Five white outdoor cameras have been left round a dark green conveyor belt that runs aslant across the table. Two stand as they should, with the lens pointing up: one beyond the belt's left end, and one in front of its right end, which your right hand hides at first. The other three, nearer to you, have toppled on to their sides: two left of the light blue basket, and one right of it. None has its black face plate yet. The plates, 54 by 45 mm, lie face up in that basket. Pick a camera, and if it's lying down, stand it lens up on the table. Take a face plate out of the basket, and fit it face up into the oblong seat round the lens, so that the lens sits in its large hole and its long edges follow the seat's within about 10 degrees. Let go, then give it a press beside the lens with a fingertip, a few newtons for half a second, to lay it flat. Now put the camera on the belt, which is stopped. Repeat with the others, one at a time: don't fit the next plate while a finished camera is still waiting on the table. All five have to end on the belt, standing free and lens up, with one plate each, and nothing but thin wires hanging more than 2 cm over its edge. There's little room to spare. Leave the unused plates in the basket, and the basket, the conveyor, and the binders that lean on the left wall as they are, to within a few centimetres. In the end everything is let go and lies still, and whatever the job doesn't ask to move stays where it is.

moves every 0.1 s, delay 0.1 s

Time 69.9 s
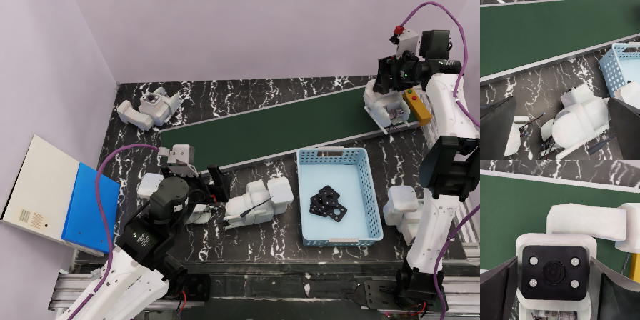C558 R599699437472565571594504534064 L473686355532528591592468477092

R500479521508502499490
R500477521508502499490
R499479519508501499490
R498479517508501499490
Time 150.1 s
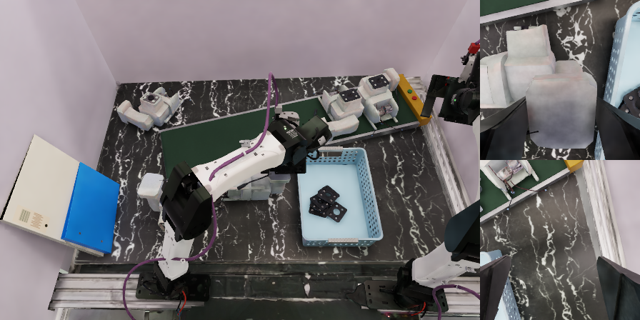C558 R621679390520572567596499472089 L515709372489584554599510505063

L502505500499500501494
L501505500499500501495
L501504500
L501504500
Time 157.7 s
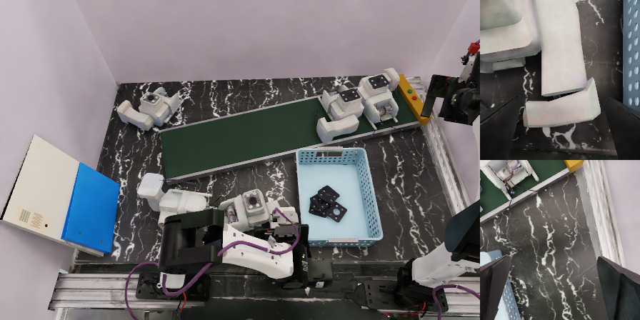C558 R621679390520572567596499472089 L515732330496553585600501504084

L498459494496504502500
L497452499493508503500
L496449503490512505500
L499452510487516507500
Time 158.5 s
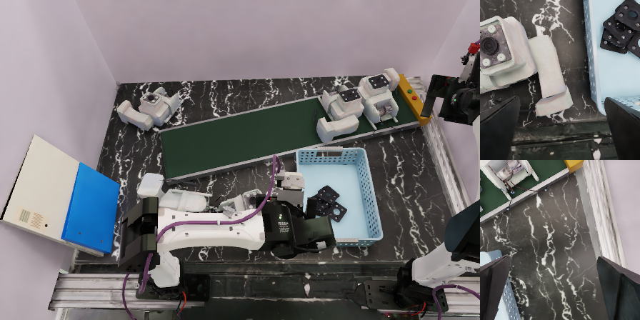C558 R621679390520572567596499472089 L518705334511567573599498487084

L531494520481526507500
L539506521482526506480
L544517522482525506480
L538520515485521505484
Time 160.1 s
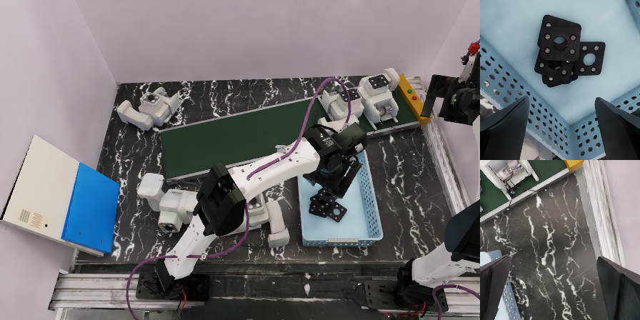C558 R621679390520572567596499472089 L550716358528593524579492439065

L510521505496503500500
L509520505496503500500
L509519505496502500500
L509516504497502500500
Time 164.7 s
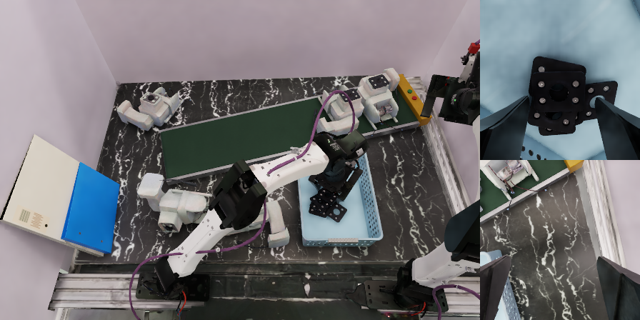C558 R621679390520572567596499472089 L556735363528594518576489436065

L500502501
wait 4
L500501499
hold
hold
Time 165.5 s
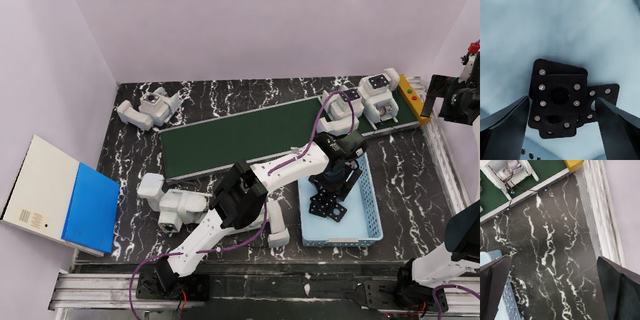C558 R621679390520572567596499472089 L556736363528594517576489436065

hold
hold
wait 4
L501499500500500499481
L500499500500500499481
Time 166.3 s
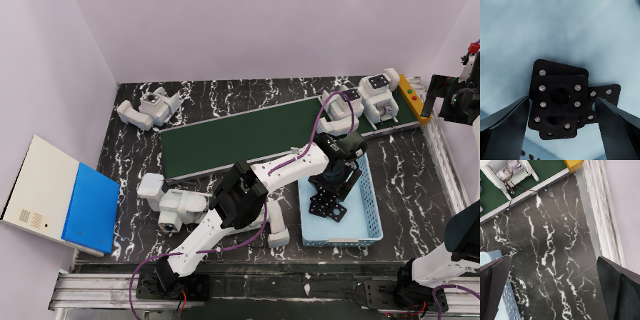C558 R621679390520572567596499472089 L556736363528594517576489436063

L500499500500500499485
L501497500
L500496500
L500496500
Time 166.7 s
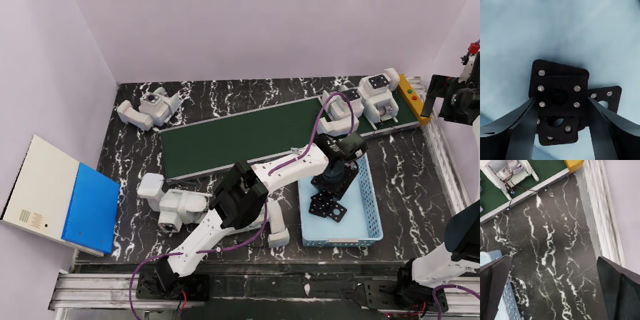C558 R621679390520572567596499472089 L556737363528594517576489436046

L500496500
L500496500
L500496500
L500496500
L500497500
L500497500
L500497500
L500497500
L500497500
L500497500
L500497500
L500497500
L500497500
L500497500
L500498500
L500498500
L499498500
hold
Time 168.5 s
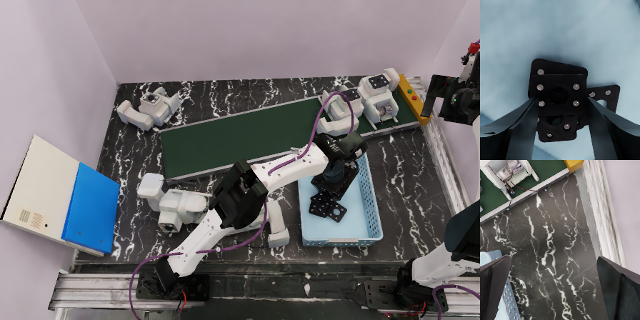C558 R621679390520572567596499472089 L556737363529594517576488436046

hold
hold
hold
hold
L500501501500500501519
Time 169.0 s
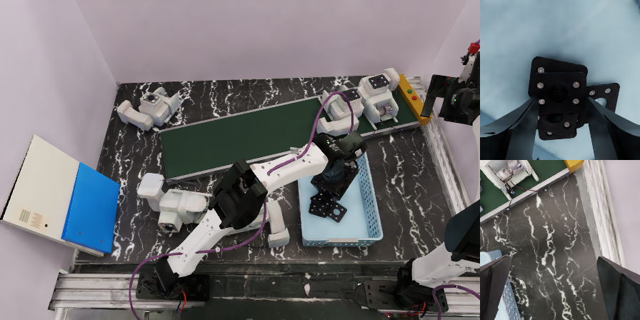C558 R621679390520572567596499472089 L556736363529594517576488436046

L500501501500500501519
L500501501500500501515
hold
L502500501
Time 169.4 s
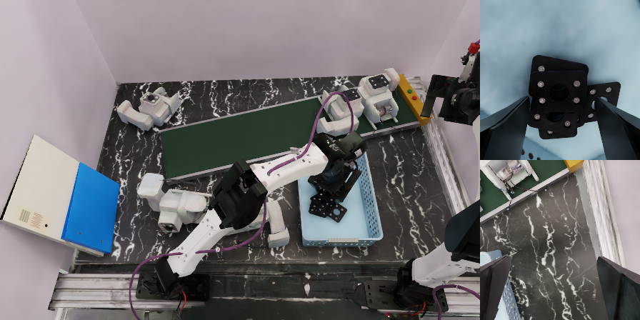C558 R621679390520572567596499472089 L555736363528594516576488436064

L503500501
L503500502
L502503501
L500506499
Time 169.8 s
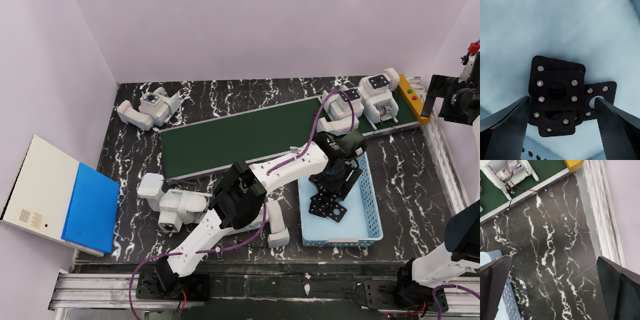C558 R621679390520572567596499472089 L556735363530594517576488436064

L499508499
L499508499
L499508499
L499507499
L499506499
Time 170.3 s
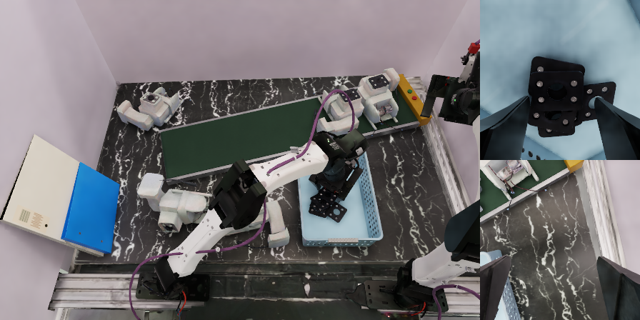C558 R621679390520572567596499472089 L556735363529594517576488436064

L499503499
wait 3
L500496500
L501492500
L501481500
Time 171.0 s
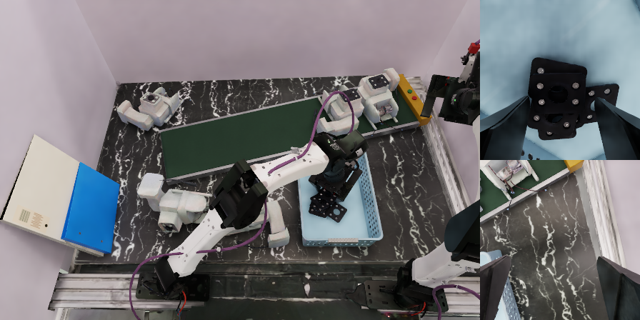C558 R621679390520572567596499472089 L556736363528594516576488436064

L503471501
L500464498
L494463494
L488475490
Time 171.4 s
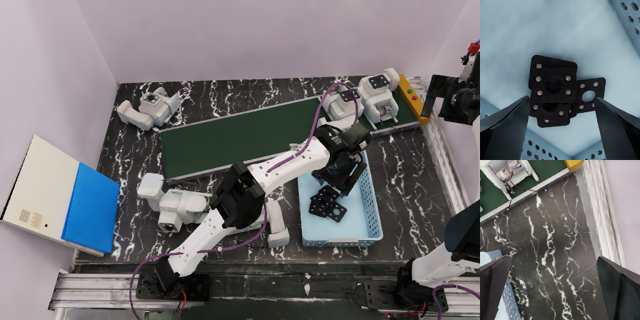C558 R621679390520572567596499472089 L558728364531594518576487436064

L486483489
L489489491
L493492493
L495488495
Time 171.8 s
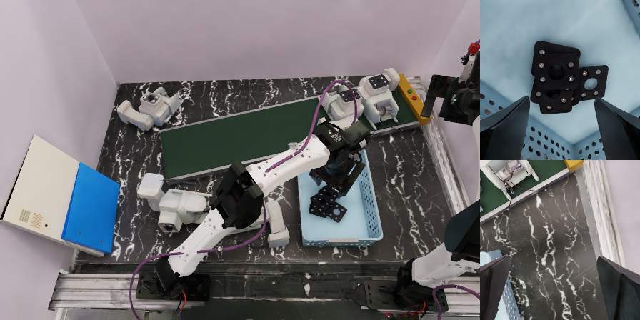C558 R621679390520572567596499472089 L554727362526595515576489436064

L500482498502499496500
L503477500504499494500
L504476500504499494500
L503477500504499494500
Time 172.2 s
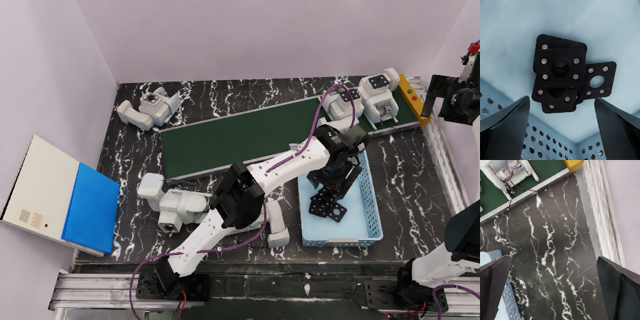C558 R621679390520572567596499472089 L553729361524596514576490436064

L504477500503500495500
L503480500503499495500
L503486500502499497500
L502494500
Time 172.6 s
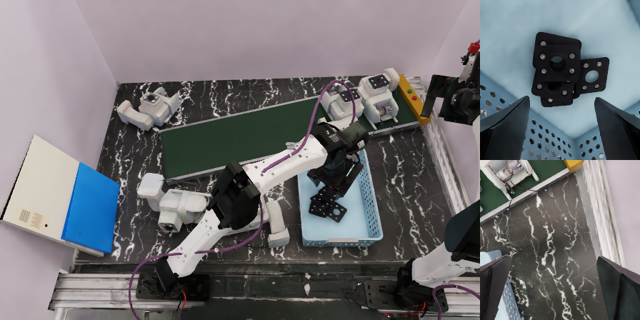C558 R621679390520572567596499472089 L554724361528595516576488436064

L501501500
L500505501
L499505502
L499505501
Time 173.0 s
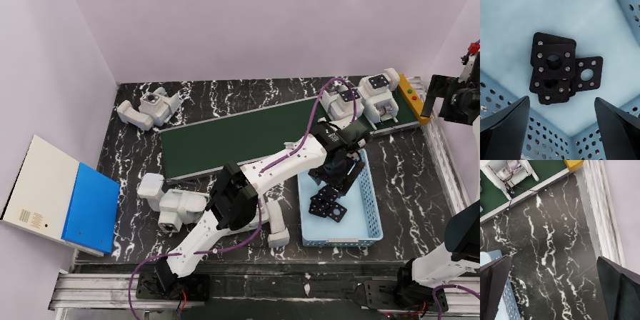C558 R621679390520572567596499472089 L554722361529594517576488436064

L500504501
L500504501
L500504501
L499506500
L498508499
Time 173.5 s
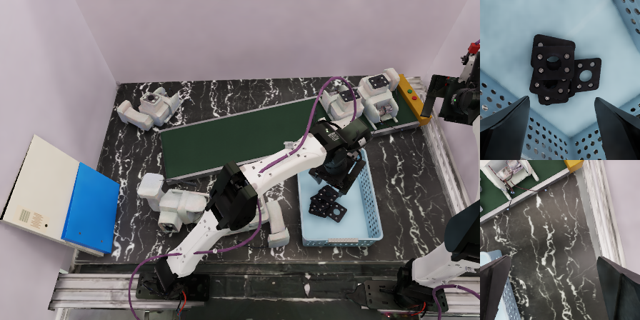C558 R621679390520572567596499472089 L555721361530594518576488436064

L498508499
L498508499
L498505500
hold
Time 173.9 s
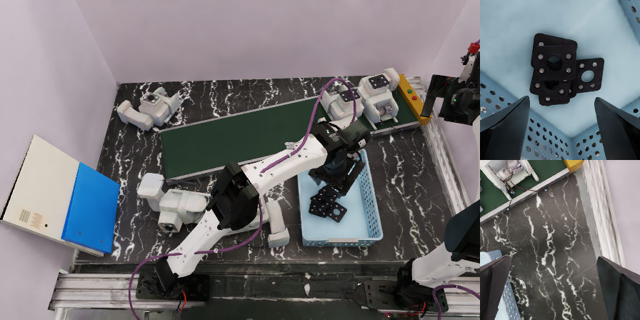C558 R621679390520572567596499472089 L554723361528594517576488436064

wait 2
L501504502501500498500
L501510505501500497500
L502518507502499496500
L503516507502499495500
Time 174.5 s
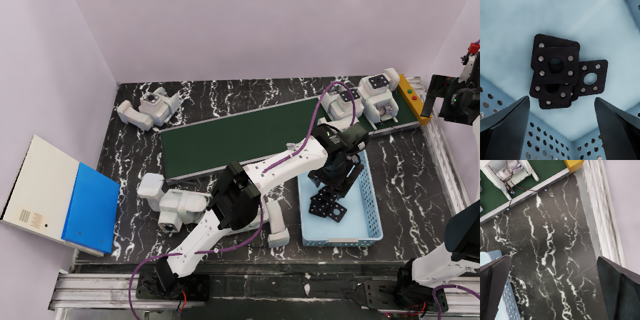C558 R621679390520572567596499472089 L554727361527595516576489436064

L506508510504499493500
L508498512505499491500
L508494511505499491500
L507492509504499492500
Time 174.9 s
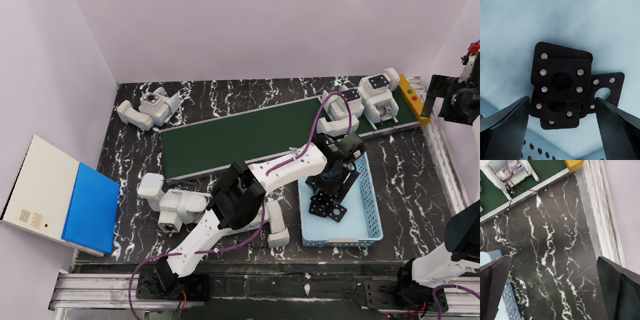C558 R621679390520572567596499472089 L553736361526595516577489437064

L506489508504500493500
L506488507503500493500
L504489506503500494500
L502490504503500495500
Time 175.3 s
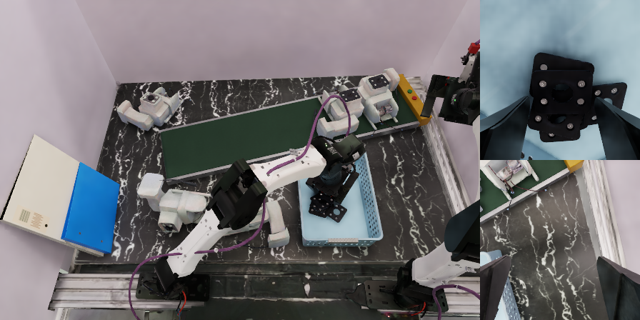C558 R621679390520572567596499472089 L554738362528594517577488437064

L502491504502500495500
L502488504502500495500
L502486504502500495500
L502486504502500495500
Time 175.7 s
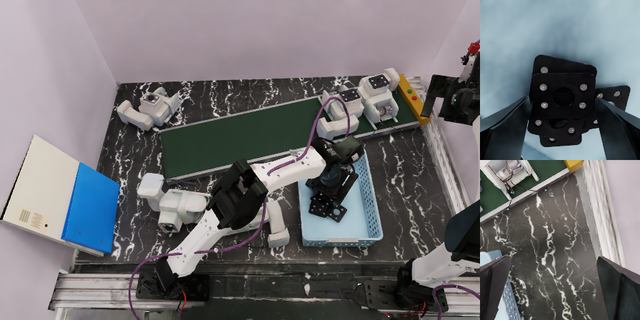C558 R621679390520572567596499472089 L554740362528594517577488437064

L502486504502500495500
L502486504502500495500
L502486504502500495500
L503486504502500495500
L503487503502500496500
L503490502502500497500
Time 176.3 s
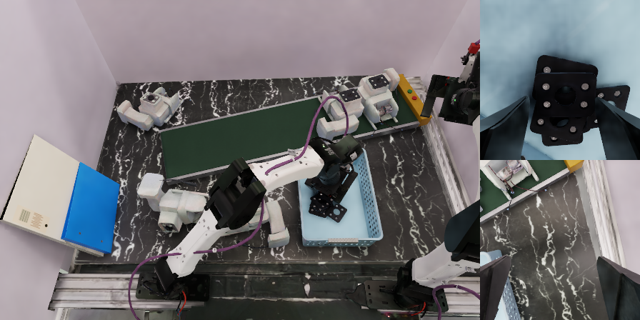C558 R621679390520572567596499472089 L554738363530593518577487437064

L501496499
L500501498
L499504497
L499504498
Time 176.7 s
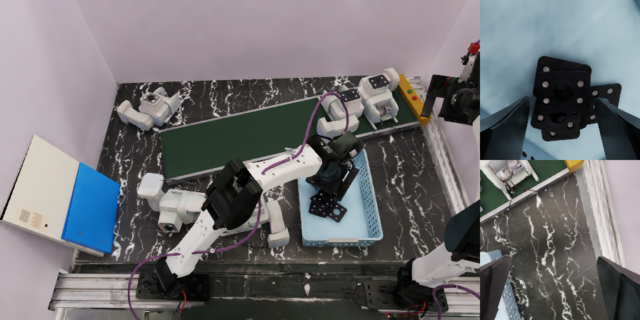C558 R621679390520572567596499472089 L555736364533592520577486437064

L499504498
L499504498
L499504498
L499504498
L499504499
L499504499
L499505499
L499506499
L499506499
L499506499
L499505499
L499505499
L499505500
L500504500
L501503500
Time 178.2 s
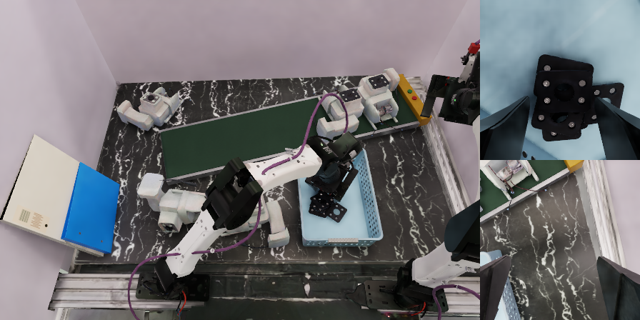C558 R621679390520572567596499472089 L554736363532592520577487437064

L501502500
L501502501
L500502501
L501502501
L501502500
L501502500
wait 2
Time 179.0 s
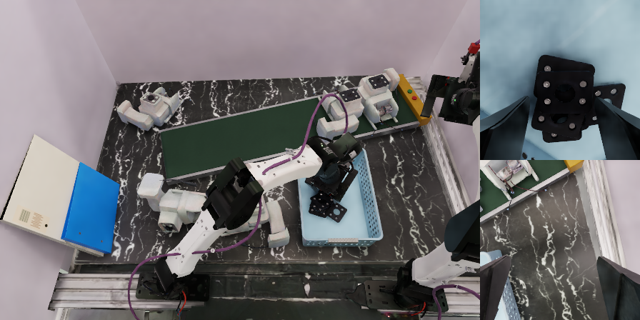C558 R621679390520572567596499472089 L554737363532593520577487437064

hold
hold
L501499501500500500481
L500499500500500500481
L500499500500500500485
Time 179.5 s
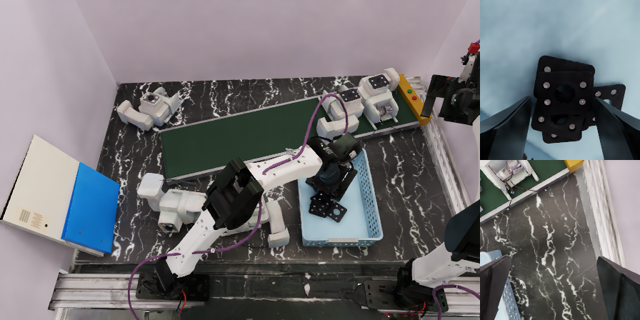C558 R621679390520572567596499472089 L554737363532593520577487437057

L501498500500500500494
L500499501500500500494
L501498500500500500494
L500498501
L501498500
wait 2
L500499500500500500504
L499499500500500500490
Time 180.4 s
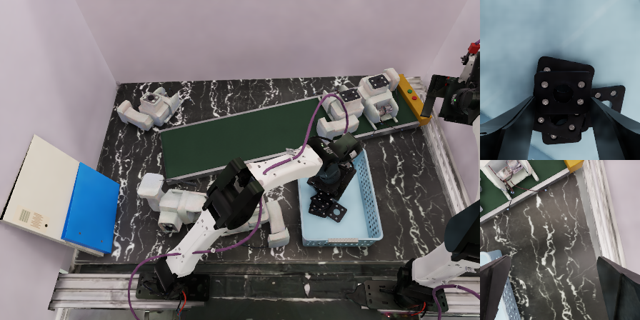C558 R621679390520572567596499472089 L555737364532593520577487437053

L499499500500500500504
hold
L500495500
L500492500
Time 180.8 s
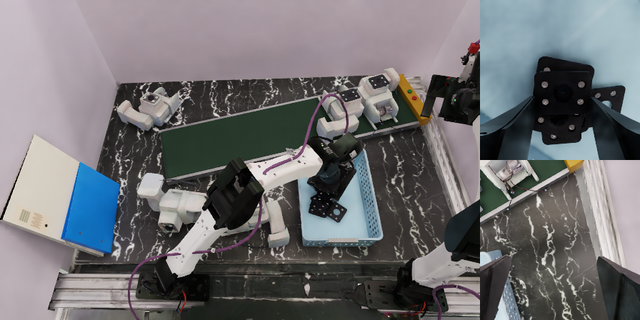C558 R621679390520572567596499472089 L555737364532593520577487437053

L501483500
L501477501
L497466498
L492459494
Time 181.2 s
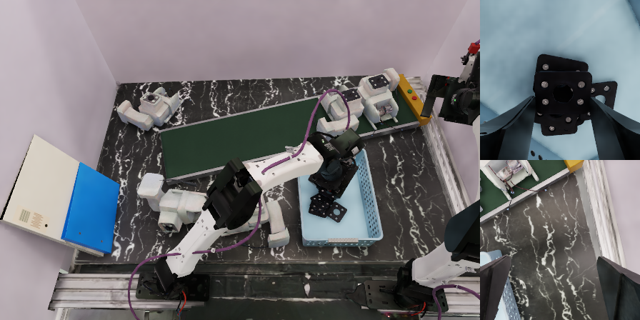C558 R621679390520572567596499472089 L556732364533592520577486437053

L480452487499501502500
L472443483499502501500
L461436479501504500500
L454428477503507497500
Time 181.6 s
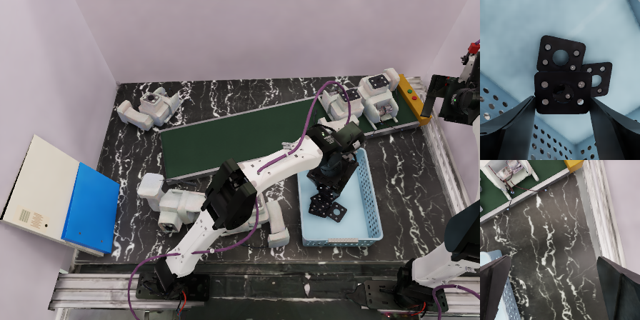C558 R621679390520572567596499472089 L552724362530594518577488437053

L463443482503507496500
L460462484503510497500
L460482488503512498500
L456495489502512501500
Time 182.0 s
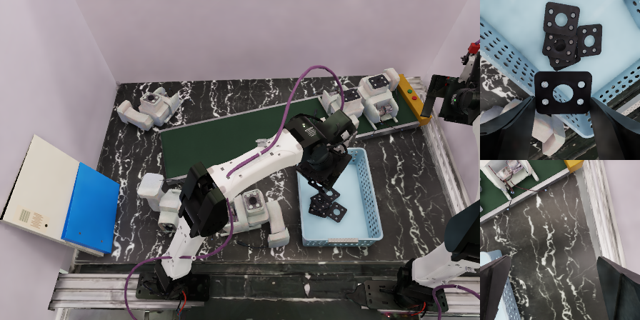C558 R621679390520572567596499472089 L541707356535592520573487433053

L456494492505515498500
L460489495507517493500
L459492494508519492500
L459493496508520492500
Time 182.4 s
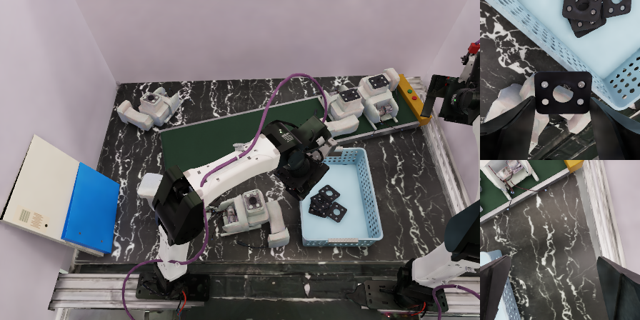C558 R621679390520572567596499472089 L526709353533593516566490425053

L461496496509521492500
L461499495508522493500
L474498496507518494500
L474495495507518494500
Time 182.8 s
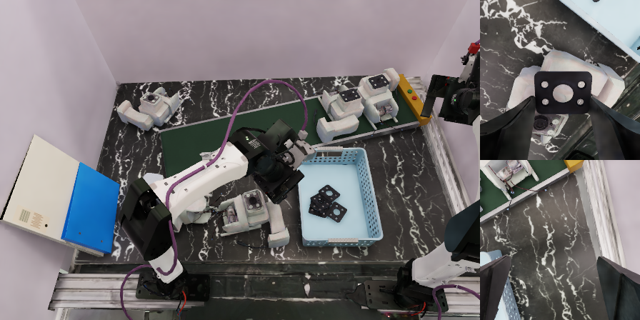C558 R621679390520572567596499472089 L512709351538591515554491416053

L473495494506518493500
L466497491506518494500
L471495493505515495500
L478494491504514495500
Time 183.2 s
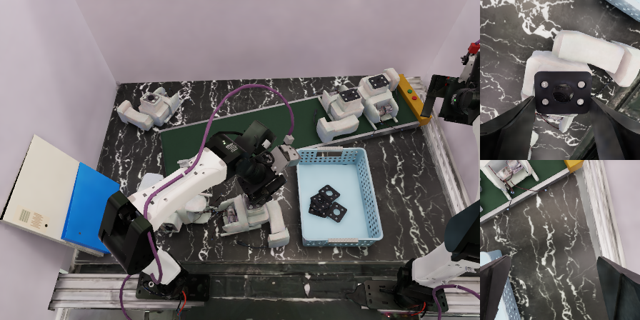C558 R621679390520572567596499472089 L502708351543589514543494410053

L482497489502514496500
L480501488501512498500
L481501487501510498500
L485499488501509498500
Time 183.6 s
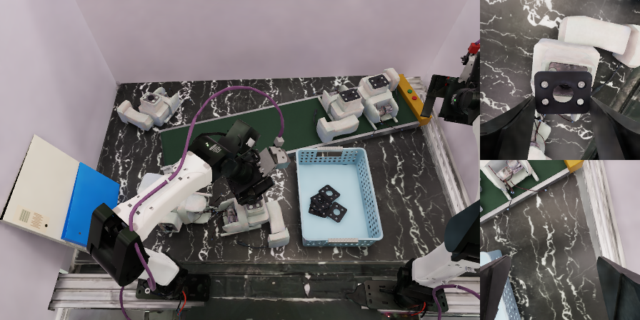C558 R621679390520572567596499472089 L496706350546588514535496406053

L489500488500508498500
L490501490499507498500
L490502490499507498500
L489502489499506498500
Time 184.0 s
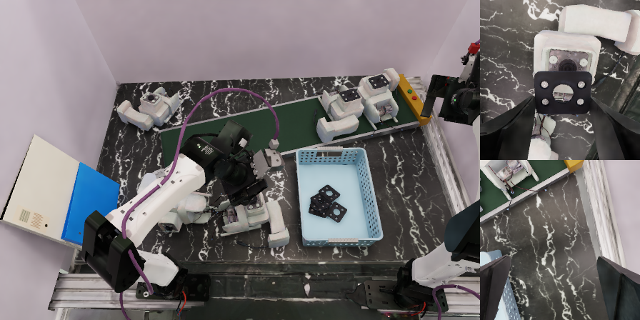C558 R621679390520572567596499472089 L493705349547587513530498405053

L489500489499506498500
L492501489499506498500
L495502490499505498500
L498503491498504498500
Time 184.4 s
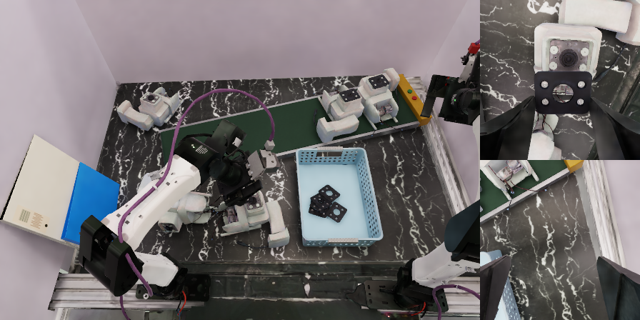C558 R621679390520572567596499472089 L491704349548587512528498404053

L499503491498503498500
L498503491498503498500
L499503491498503498500
L499502493499502498500
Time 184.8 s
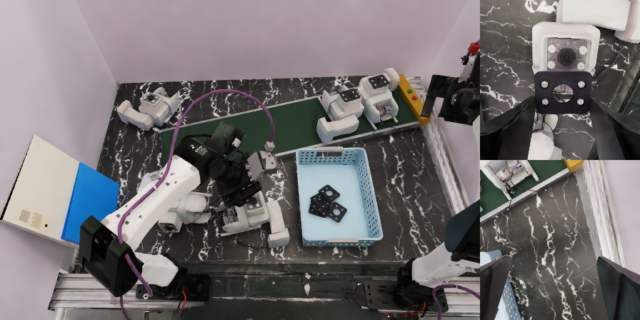C558 R621679390520572567596499472089 L490705348548587511526498404053

L500500496
hold
hold
hold
